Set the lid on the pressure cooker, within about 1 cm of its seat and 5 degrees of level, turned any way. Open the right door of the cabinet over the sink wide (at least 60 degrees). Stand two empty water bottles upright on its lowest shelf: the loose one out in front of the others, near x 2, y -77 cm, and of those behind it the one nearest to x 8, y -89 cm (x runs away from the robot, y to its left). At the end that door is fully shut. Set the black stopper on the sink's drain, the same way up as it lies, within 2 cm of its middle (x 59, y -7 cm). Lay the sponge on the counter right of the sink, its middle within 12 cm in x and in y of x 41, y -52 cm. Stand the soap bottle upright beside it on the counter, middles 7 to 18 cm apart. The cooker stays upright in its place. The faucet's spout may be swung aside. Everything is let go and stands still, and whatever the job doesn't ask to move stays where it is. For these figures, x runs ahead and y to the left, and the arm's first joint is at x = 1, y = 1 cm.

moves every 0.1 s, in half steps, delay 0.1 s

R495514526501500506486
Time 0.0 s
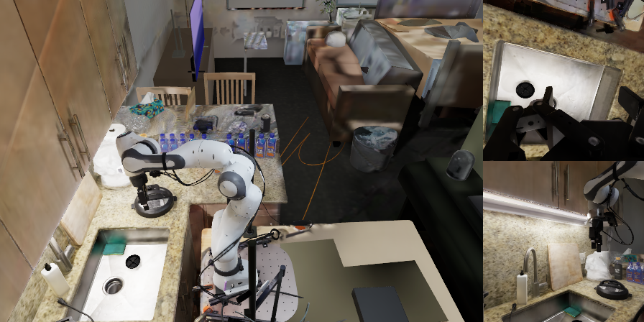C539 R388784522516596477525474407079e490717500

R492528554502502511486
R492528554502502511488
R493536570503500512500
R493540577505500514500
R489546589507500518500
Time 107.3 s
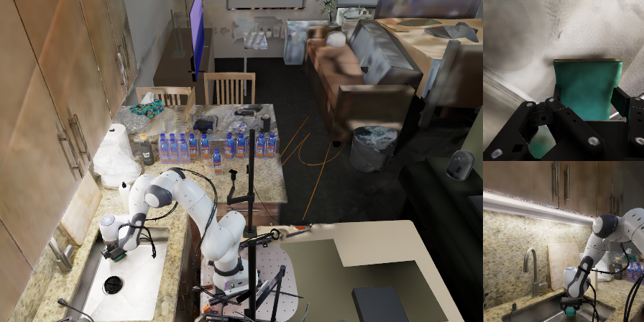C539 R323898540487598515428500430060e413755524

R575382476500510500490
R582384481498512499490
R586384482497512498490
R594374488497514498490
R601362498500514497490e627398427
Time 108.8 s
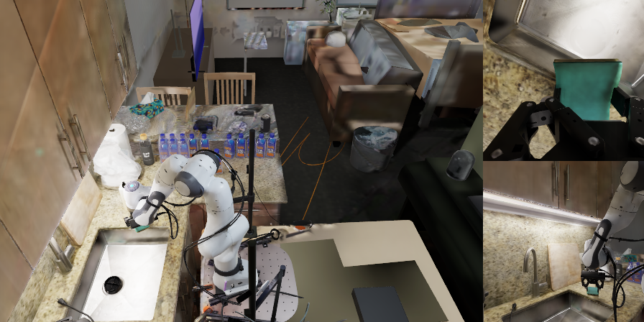C539 R360854556490598518413500451060e451720506

R499486579498500499490
R495490581497500498490
R495492594497502498490
R490496577
R491498583496500499490
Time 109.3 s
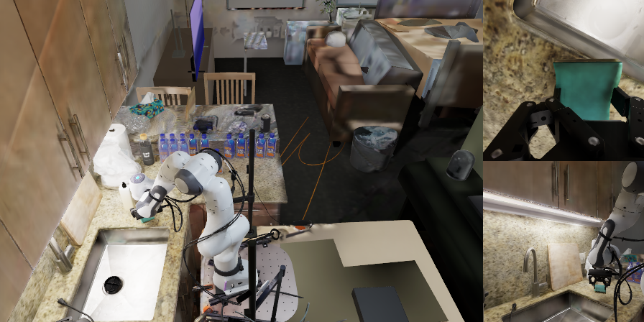C539 R365852570491598520411501455060e452721509

R490498587496500499490
R493498597496500499490
R490496580
R491506583494500498490
R489514584494500498490
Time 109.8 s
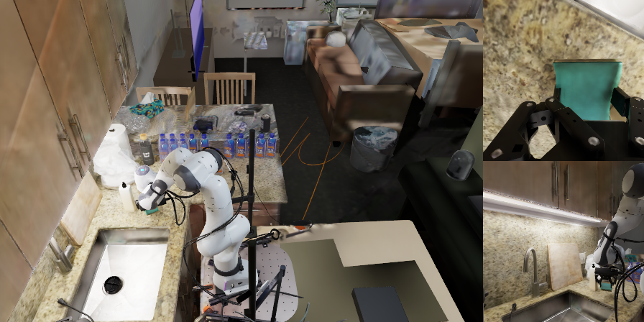C539 R368852584492597521409501459060e451722515

R487514575
R484532561
R482544544496496499490
R479548532496496499490e463532540
R474538528497494500490e466528532
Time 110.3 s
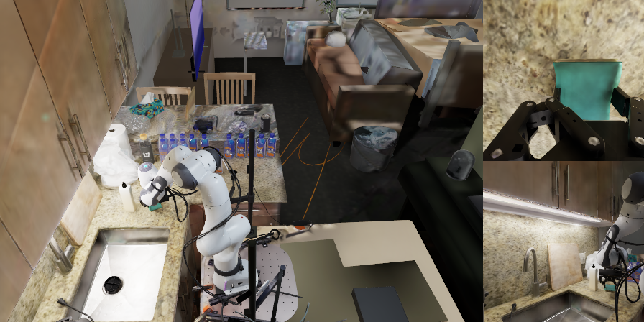C539 R371857593494598519408502462060e448725520

R469532524499494502490
R467526520499494504490
R467524518499494504490
R470522517499494504490
R470522517499494504490
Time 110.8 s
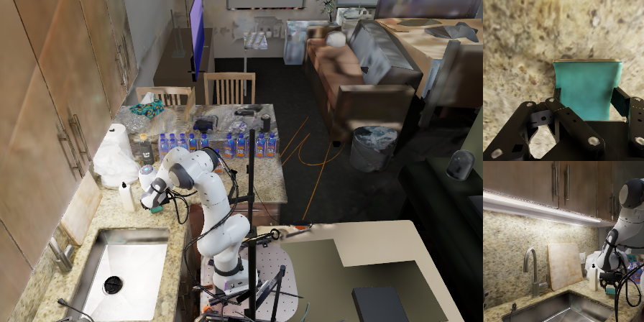C539 R371863594494598519408502462060e445728523

R470520517499494504490
R471520518500494503490
R471516518500494503490
R471510518500494503490
R470504520500494503490
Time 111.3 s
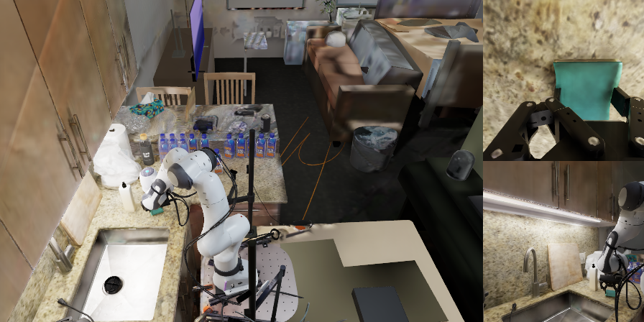C539 R371867594494598518408501462060e444729525

R470502520502494504490
R471500518502494504490
R472500517500494503490
R476502515500494503490
R483504512
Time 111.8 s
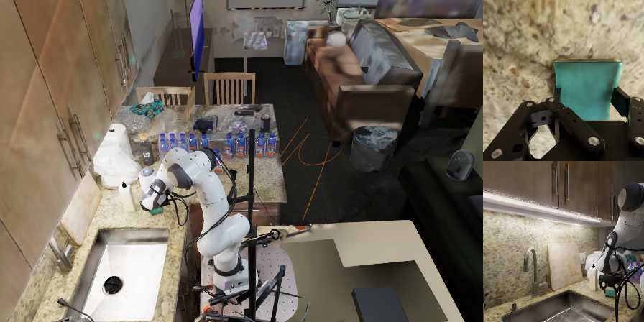C539 R369867595493598519408501461060e443730526

R489504504
R496502499
hold
R501496496
R501496496
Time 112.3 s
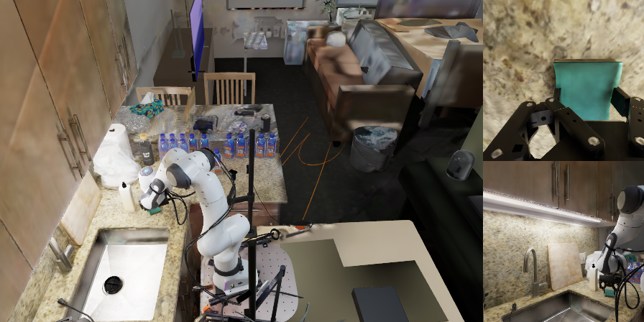C539 R367868597492598519409500459060e442731527

R501496496
R502496497
R504496498
R504496498
R506496499
R506496499
R504496498
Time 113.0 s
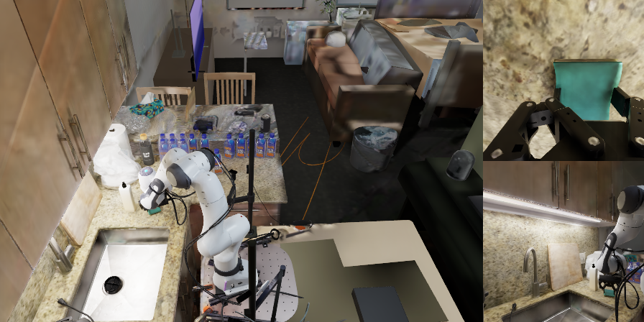C539 R367867596492598518409500459060e442731527

R504496498
R502498497
R502498497
R505500496
R505500496
R504500498
